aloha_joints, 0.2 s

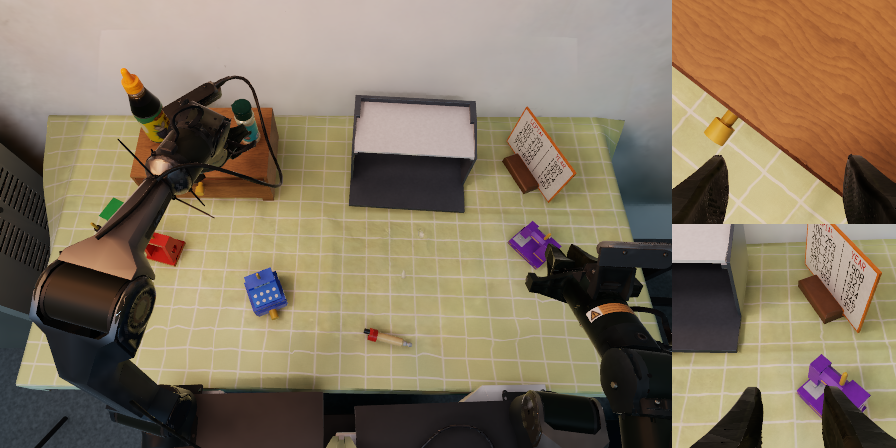R joints -9 31 -28 5 34 -5, 217 -301 243, 82 -2 -57, -4 -100 -1, 26. L joints -16 102 -82 18 58 -61, 411 256 175, 33 22 -92, 62 -79 3, 48. Camera -13 19 861, 40 2 -91, 2 -100 -1
[-0.281, 1.788, -1.439, 0.319, 1.020, -1.058, 0.48, -0.149, 0.547, -0.492, 0.083, 0.598, -0.094, 0.26]

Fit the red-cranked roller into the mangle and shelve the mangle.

[-0.242, 1.717, -1.322, 0.357, 1.043, -1.227, 0.48, -0.149, 0.547, -0.492, 0.083, 0.598, -0.094, 0.25]
